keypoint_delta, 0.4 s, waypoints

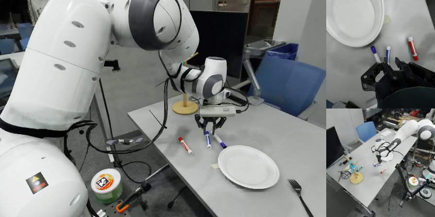R 179 554 703, -2 100 0, -100 -2 7, 36. Camera 622, -3 51 86, 100 6 0

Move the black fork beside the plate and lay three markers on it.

R499550493501500498510502499
